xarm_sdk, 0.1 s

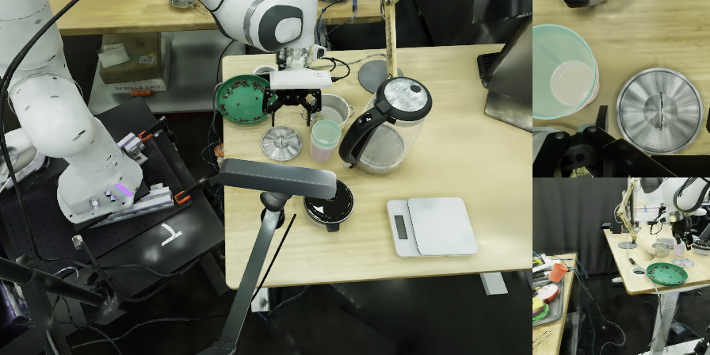R 462 -168 88, -22 -35 -91, -85 53 0, 89. Camera 108 -578 836, 26 38 -89, 83 -55 1
arm.set_servo_cartesian([462.2, -168.3, 88.4, 179.7, -24.6, -121.9])
arm.set_gripper_position(850)

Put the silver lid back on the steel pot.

arm.set_servo_cartesian([454.7, -164.6, 71.2, 179.8, -24.1, -121.9])
arm.set_gripper_position(633)
